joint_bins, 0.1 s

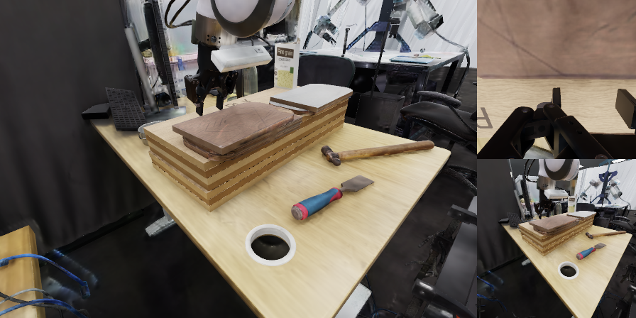R joints 15 25 4 -106 -10 148 22, 680 221 171, 31 3 -95, -7 100 1, 61. Camera 164 513 357, 70 -51 -50, -61 -79 -4

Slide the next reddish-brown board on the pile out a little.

129 126 128 125 128 129 129 174
